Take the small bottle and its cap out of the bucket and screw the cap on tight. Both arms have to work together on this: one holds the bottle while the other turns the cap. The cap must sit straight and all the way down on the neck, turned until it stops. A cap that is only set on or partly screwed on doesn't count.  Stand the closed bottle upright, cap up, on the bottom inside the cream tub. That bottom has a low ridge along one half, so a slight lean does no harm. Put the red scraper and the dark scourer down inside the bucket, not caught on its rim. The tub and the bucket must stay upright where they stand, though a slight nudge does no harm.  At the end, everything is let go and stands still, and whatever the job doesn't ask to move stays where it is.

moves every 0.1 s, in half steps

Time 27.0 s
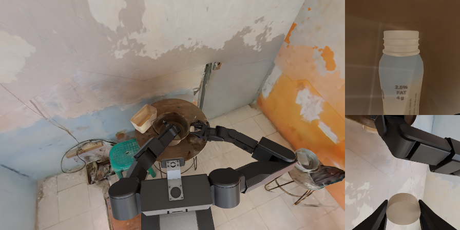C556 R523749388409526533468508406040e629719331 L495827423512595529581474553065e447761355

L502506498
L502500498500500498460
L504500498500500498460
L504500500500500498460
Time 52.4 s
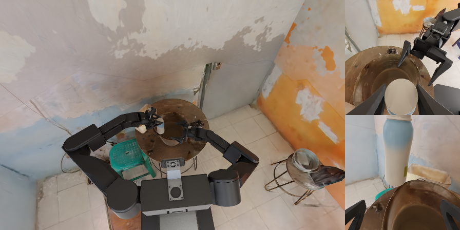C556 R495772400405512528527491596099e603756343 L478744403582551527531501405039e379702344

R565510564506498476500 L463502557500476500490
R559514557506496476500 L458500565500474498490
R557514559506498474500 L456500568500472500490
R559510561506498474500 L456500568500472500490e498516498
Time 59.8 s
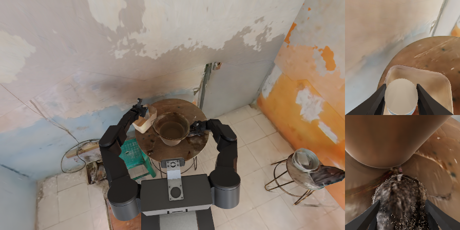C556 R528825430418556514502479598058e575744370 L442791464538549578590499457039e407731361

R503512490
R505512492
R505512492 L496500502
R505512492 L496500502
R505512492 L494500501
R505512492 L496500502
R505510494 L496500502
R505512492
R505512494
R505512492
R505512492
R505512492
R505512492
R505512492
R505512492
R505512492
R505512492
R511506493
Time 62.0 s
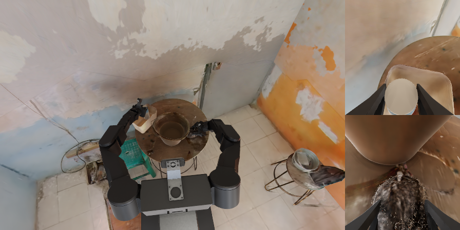C556 R531824427419557511501482598056e579743369 L442791464538550578590499457039e407731361

R560436507503502494490
R537436511
R516420520508498501460
R510406523506500497469
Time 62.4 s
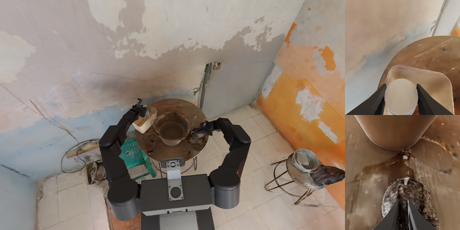C556 R543819423424565509501487599006e593738364 L442791464538550578590499457039e407731361

R514394527510498497488
R515380535512500497500
R503378534510500497500
R491376531512496499500
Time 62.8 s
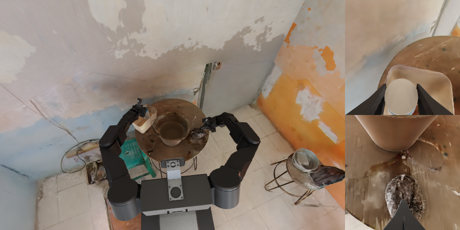C556 R547806424430571509500488599000e601732361 L442791464538550578590499457039e407731361

R487376529510496499500
R490378527510498499500
R489376529512500499500
R490406527512498501500
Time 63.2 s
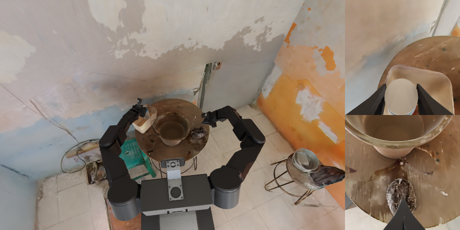C556 R546791424433574509499488599000e605726360 L442791464538550578590499457039e407731361

R484408525512498499500
R480402520507500493500
R474392522510498499500
R457404526512498497500
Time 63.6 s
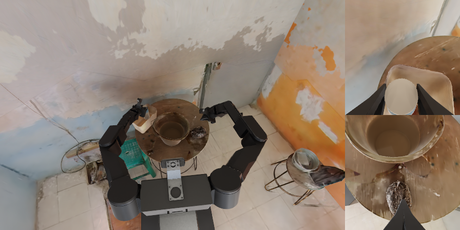C556 R543780425438578508499488599000e606722361 L442791464537550578590499457039e407731361

R442426515507500491500
R443440511509496493500e484460523
R427450510509492495500e473466530 L500498498
R421460509507496491500 L498496496
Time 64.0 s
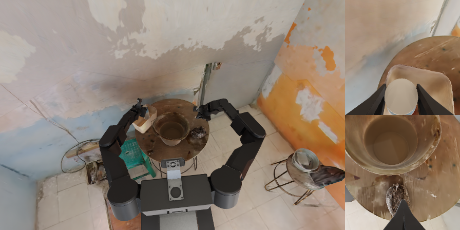C556 R535777426446584509500489599000e603718364 L442791464537550578590499457039e407731361

R407460508507494493500 L501492494
R431458506506492499500 L499492494
R437456510506496497500 L503490492
R434460514507502493500 L507490491
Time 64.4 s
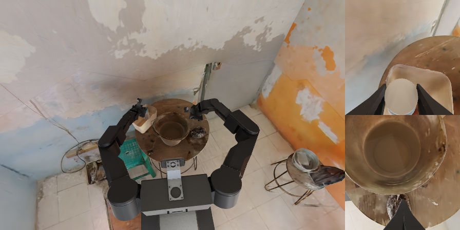C556 R524777425451587508498490599000e597718369 L442791464537550579591500458039e406731360

R413460510507496493500 L511488489
R423458503506492499500 L509490491
R431458508506494497500 L509492491
R439462513505500492500 L509492489
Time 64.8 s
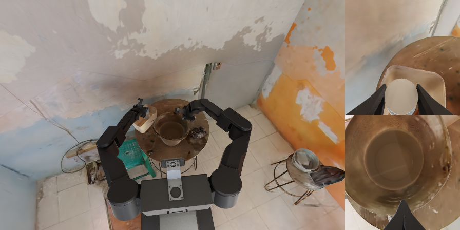C556 R511777424459591507496491600000e587717374 L443789463537550579590500457039e404730359

R418460515507498493500 L513490487
R431458510506496499500 L509494489
R441468513506500497500 L513494489
R448482519507504491500 L517494487
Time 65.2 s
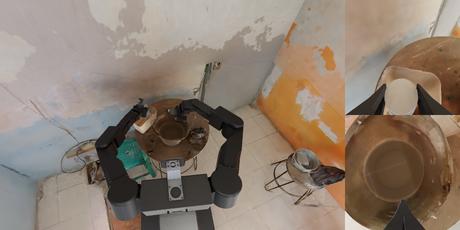C556 R500778423465594507495491600000e577717378 L445788462536550579591501458039e403730359

R440482515507500495500 L519494488
R439498509508498499500 L523496488
R464520517510502497500 L525496486
R482526517506504497500 L527496486
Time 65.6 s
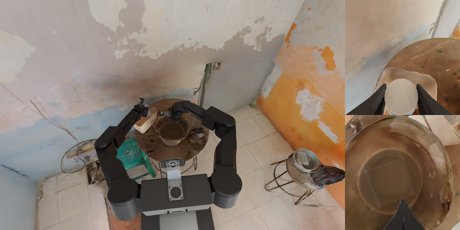C556 R491782424470595510494488599000e568719380 L446786461535550580591501459039e402730358

R489544507504502498500 L529498487501504494490
R487550507508500501500 L529500487
R490556505506502501500 L531504485
R493530507 L529504485498504496490
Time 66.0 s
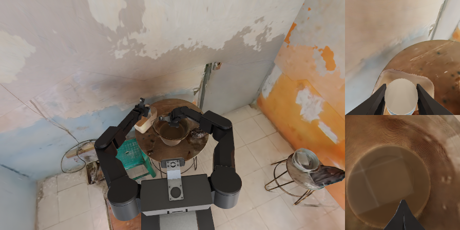C556 R490794424471595512495486599000e566725380 L447785461535548580591501460039e402730358

R491530509506502501500 L527512490496504498490
R489536515510502501500 L527518494496506498490
R489556507506502501500 L524522500498504498490
R492534503 L526520500
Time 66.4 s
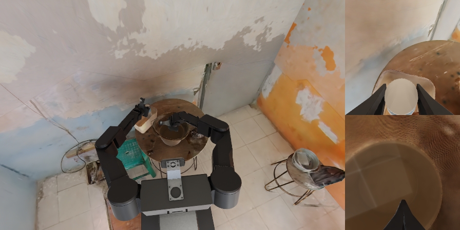C556 R489807423472595515495483599000e562731379 L448786462536548580591501459039e403730359

R495522510504502500500 L527526494
R494516522508502501500 L523530492496504498490
R492524519506502501500 L521534492496504498490
R491524511 L521536490494504499490
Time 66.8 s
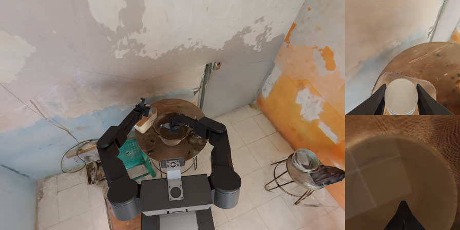C556 R489815423473595516496482598000e559734378 L448786463536547581591500459039e404731359

R493514513 L523538488494504499490
R496504520506502503500 L523540486494504499490
R494500522506502503500 L526542484494504499490
R494500518 L526542484494504499490
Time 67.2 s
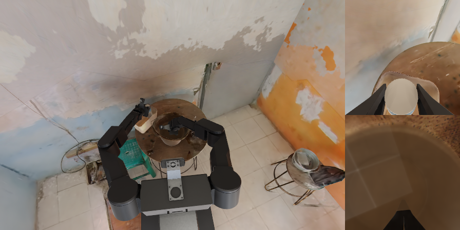C556 R489820423473595517497482598000e557736378 L448788464536546581591500459039e405731360

R490498517 L528544482494504501490
R493492515 L528542480494504501490
R494492518 L530544481492506499490
R494494518 L530550481492506499490
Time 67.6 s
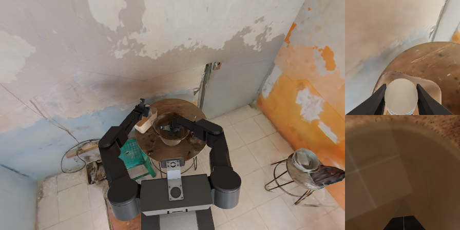C556 R489822424473595517497481598000e556737378 L447789464536546581592500460039e406732360

R494490518 L530548481492504501490
R493486515 L532544479492506501490
R491482515 L534540477492506499490
R491482515 L532540477492506499490e510524495
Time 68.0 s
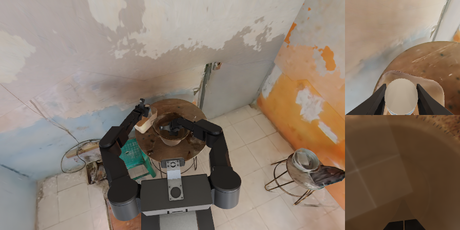C556 R489823424474595517497482598000e555737378 L447790464535546582592501460039e407732360

R491482515 L534540477492506499490
R493482515 L532538479492506497490
R495482516 L530534481494506499490
R497486512 L528530482494504499490
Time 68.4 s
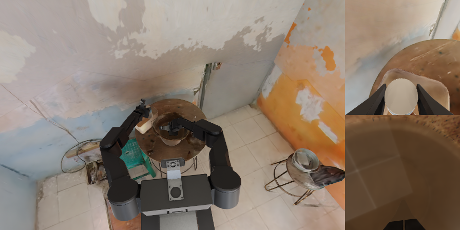C556 R489823424473595517497482598000e555737378 L448791463536547581591500459039e407734360

R497488510 L526526484494504499490
R497488510 L521520488
R497490508 L507510493
R497494506 L505510494
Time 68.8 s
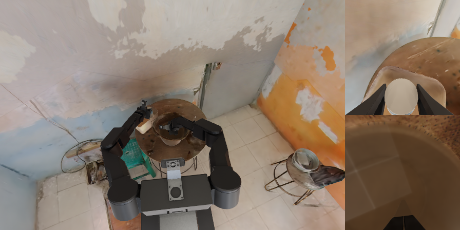C556 R488821425473594518497481598000e555736378 L450793462537548580591499459039e408735360

L505510494
L505510494
L507510495
L505510494
L505510494
L505510494
L505510494
L505510494
R502486498 L505510494
R502476496 L505510494
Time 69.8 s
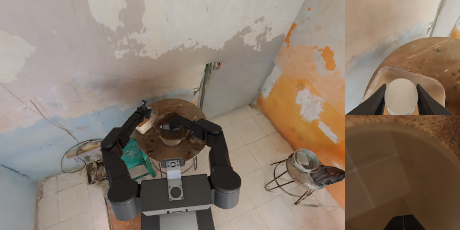C556 R489821425474595518496480598000e555736378 L450793462537548580591499458039e408735360

R499446494500498502540 L505510494
R505428492500500502540 L505510494
R502436498501500506540 L505510494
R501438494499498506540 L503506494
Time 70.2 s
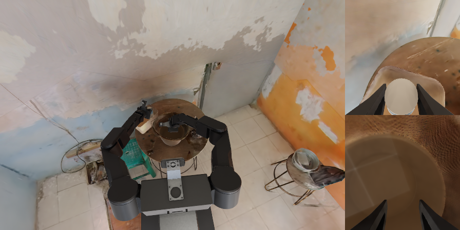C556 R490811425474595519496479598042e560732379 L450793462537548580591499458039e408735360

R503436486498500504540 L502502496
R505422492502498504540 L502498496
R508416499502498504527 L500494496
R510416497500500504513 L497492494
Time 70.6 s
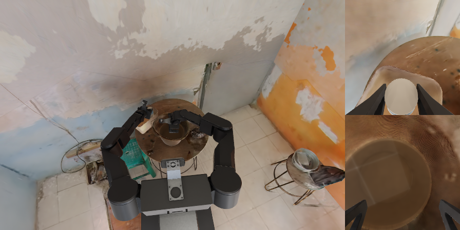C556 R492796424475595518496480598097e567726379 L452793462538549579590499457039e408735360

R510420495 L489488493
R522426498499498506500 L483488490
R534430499499496508500 L473486490
R536444501 L466480495
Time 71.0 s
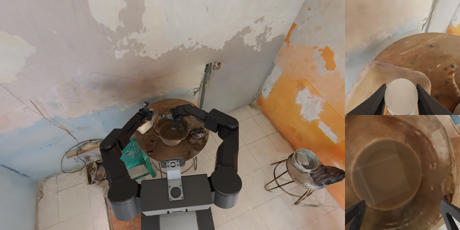C556 R496783424473595518496480598099e574720379 L454795458540550577589498455039e406736359

R550462502497498508500 L470474501504496500490
R556474497495494510500 L474472504506494501490
R564482504495498508500 L476470504506494501490
R568486506495498510500 L478470504
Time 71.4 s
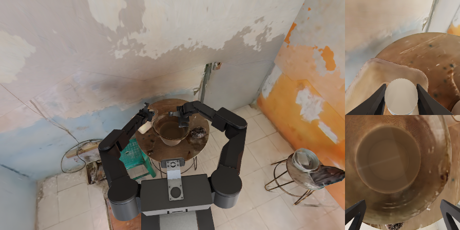C556 R507779424467594514492483598099e583717376 L454795457539550577590498456039e405736358

R568492506495496514500 L480468504
R581498511495500512500 L484466505
R565502514498504504500 L481468506
R561506511498502504500 L483468507
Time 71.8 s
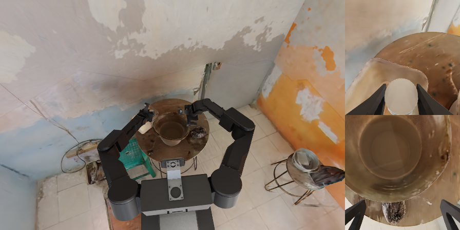C556 R519778425461592510489485598099e592715372 L455794456538551577590498457039e404736357

R558506503495494510500 L483468507
R576508509495498512500 L488466505
R591528514493504507500 L485470511
R582540509493502507500 L485474515
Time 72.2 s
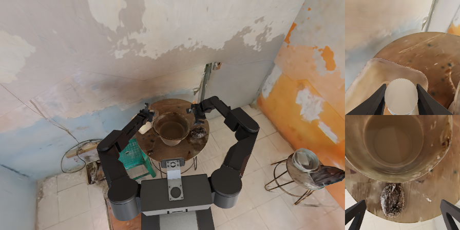C556 R529778426455589507485485598099e596715370 L455794455538551577590498457039e403736357

R558548501491502507500 L482476517
R545562494489502507500 L482480519
R542572498493500505500 L484484523
R537574495491500505500e488516505 L486486523
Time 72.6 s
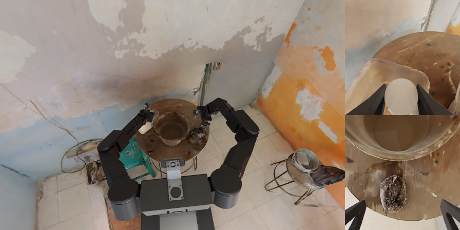C556 R540787428451587504484486598099e596718369 L456795455539551577590498456039e404736357

R517554491492500503500e487508507 L484482523504496500490
R517546491494498497500 L482484519
R512538497 L480486518504496500490
R516542495496500502500 L480488518504496500490
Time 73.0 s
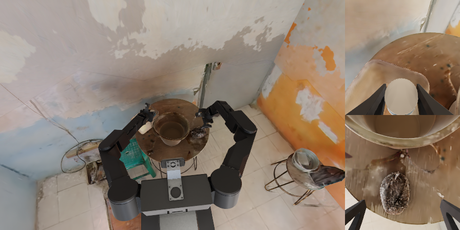C556 R543796428448586501482488598099e594719370 L456795456540549577589497455039e405737358

R515540493 L480490518504494502490
R511538491 L478492516504494502490
R509534489496498500500 L481492514502496502490
R507536485 L479494512502494502490
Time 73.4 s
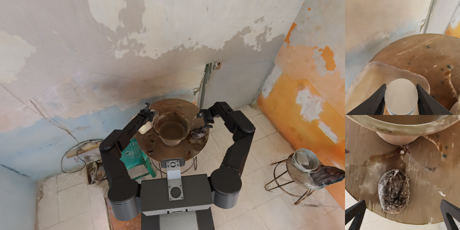C556 R545799429448585501481488598099e592720371 L457795457540549577589497455039e406737358

R507534487 L479496512502494502490
R507534487494500501500 L481498510
R507534487494500501500 L479500510
R505530486 L477500510502494502490
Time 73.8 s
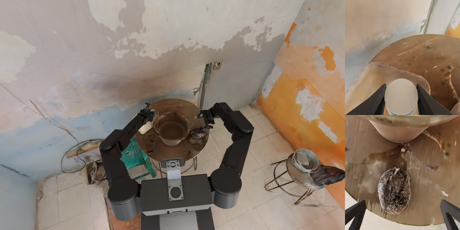C556 R546802429447585500481489598099e590720372 L457795457540548578590497456039e406737358

R503524486 L477500510502494504490
R501520486 L479500508
R501520486 L479500508
R499518486 L479500508
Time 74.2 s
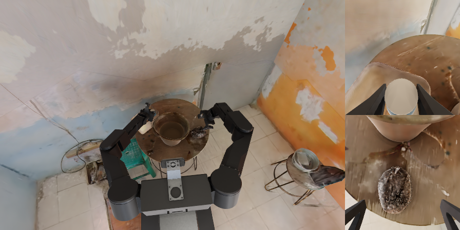C556 R547802429447585500481489598099e590720372 L457795457540548578590497456039e406737358

R499520486 L479500508
R499514488 L479500508
R499506494 L479500508
L479500508
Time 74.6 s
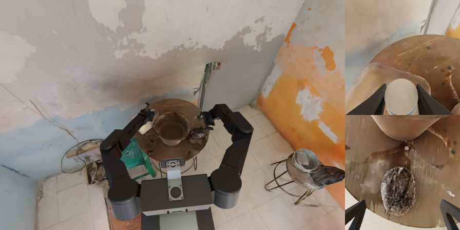C556 R547804428447585498481490598099e590722372 L457795457540548578590497456039e406737358

L479500508
L477500506
L477500506
L479500506
L479500506
L479500506500496502515
L479500506500496502515
L477500508500496504514
L479486512
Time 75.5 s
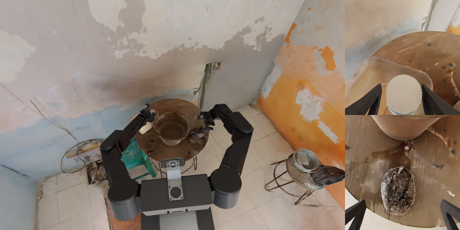C556 R547804428448585498481490598099e590722372 L456797456539550577590497456053e407737358

L483480515
L485484513
L487486511
L490478505
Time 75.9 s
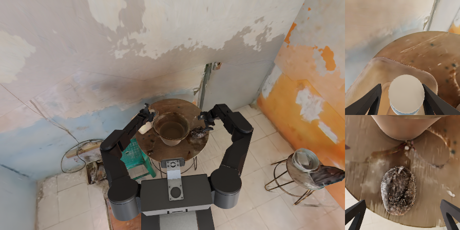C556 R547804428448585498481490598099e590722372 L454797457538550578590498457053e406737358

L492476497
L491464485
L488454477
L488446475500508502500
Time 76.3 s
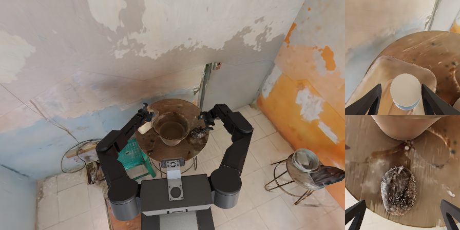C556 R547804428448585498481490598099e590722372 L452793455536552577591500458053e401734356

L488448473495512506500
L486458475491518513500
L485474471486524519500
R500512498500502496500 L478484474484524523500
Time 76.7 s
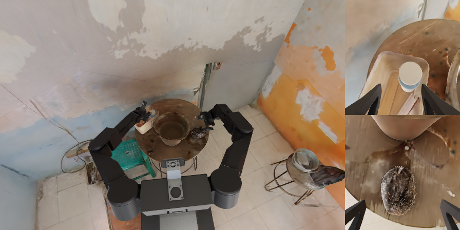C556 R547805428448586499482491598099e590722372 L449787449540563566584505445053e395727355

R500522498501502492500 L474488476482524522500
R497542492499504486500 L470488479484522523500
R490554495500506478500 L461492483484520525500
R478558494499504484500 L455500482482520526485
